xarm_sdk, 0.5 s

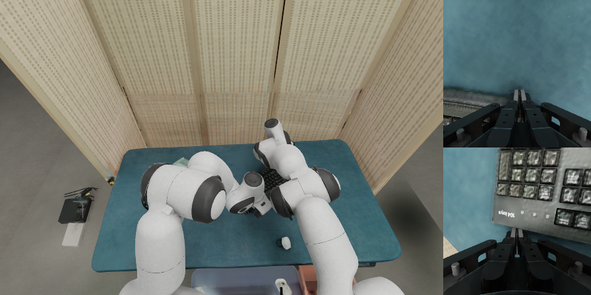R 791 -225 26, 16 -33 -93, -64 68 -35, 1. L 442 -35 24, 11 -8 -99, -64 76 -13, 2. Camera -76 73 1077, 66 4 -75, 3 -100 -3
right.set_servo_cartesian([791.1, -224.5, 26.2, -159.4, -5.9, -139.2])
right.set_gripper_position(13)
left.set_servo_cartesian([442.1, -34.6, 24.5, -172.5, 1.8, -139.4])
left.set_gripper_position(15)

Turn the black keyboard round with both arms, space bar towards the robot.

right.set_servo_cartesian([753.9, -259.5, 23.5, -163.9, -5.0, -148.1])
right.set_gripper_position(2)
left.set_servo_cartesian([444.1, -16.7, 25.0, -174.8, 2.6, -147.0])
left.set_gripper_position(0)
